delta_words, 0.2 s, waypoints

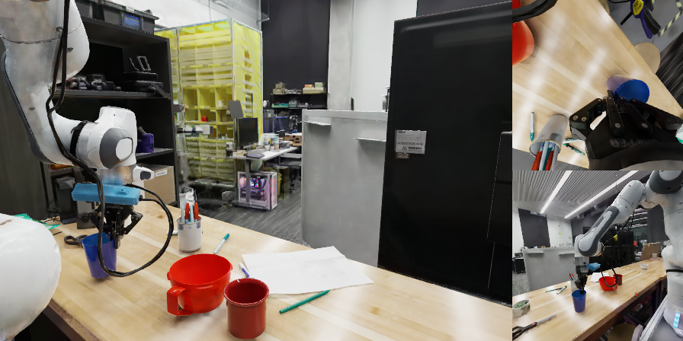R -365 348 752, -11 99 1, -99 -11 -5, 4. Camera 442, 0 21 98, 100 1 0

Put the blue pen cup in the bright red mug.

R right 37 up 69 near 19 tipnear 1 ccw 4 close 4
